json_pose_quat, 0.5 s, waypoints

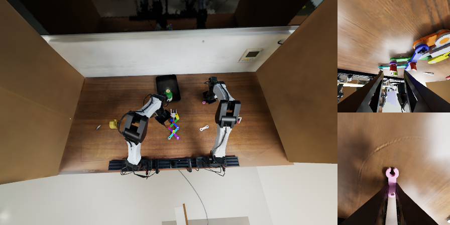R 464 -292 19, 0 -1 -100, -93 -36 0, 14. L 275 39 63, -40 -30 -87, 61 -79 -1, 42. Camera 28 26 910, 37 0 -93, -4 -100 -1
{"right": {"position": [0.464, -0.292, 0.019], "rotation": [0.005, 0.824, -0.567, 0.003], "gripper": 0.014}, "left": {"position": [0.275, 0.039, 0.063], "rotation": [0.080, 0.915, 0.310, -0.245], "gripper": 0.042}}

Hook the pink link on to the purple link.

{"right": {"position": [0.463, -0.291, 0.084], "rotation": [0.002, 0.826, -0.564, 0.005], "gripper": 0.000}, "left": {"gripper": 0.043}}
